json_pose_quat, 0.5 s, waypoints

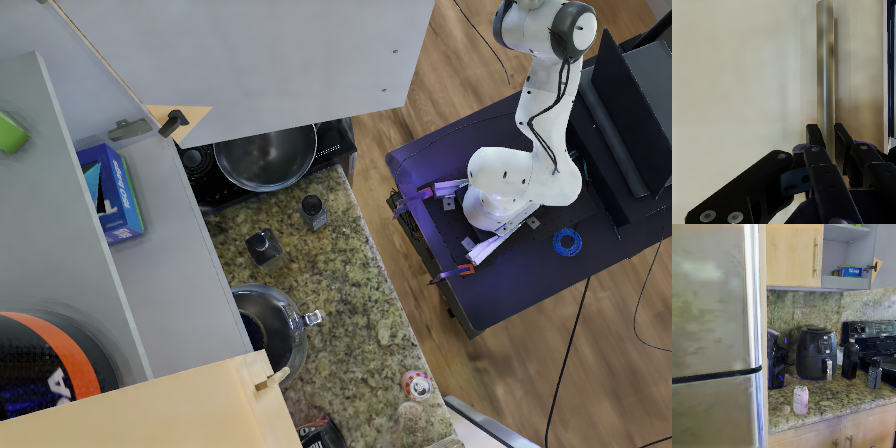R 282 -241 669, 47 82 -31, -87 49 -1, 13. Camera 540 116 1469, -8 -17 -98, -90 44 0
{"arm": {"position": [0.282, -0.241, 0.669], "rotation": [0.509, -0.411, 0.698, 0.291], "gripper": 0.013}}

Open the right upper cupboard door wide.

{"arm": {"position": [0.278, -0.250, 0.669], "rotation": [0.505, -0.402, 0.707, 0.289], "gripper": 0.053}}
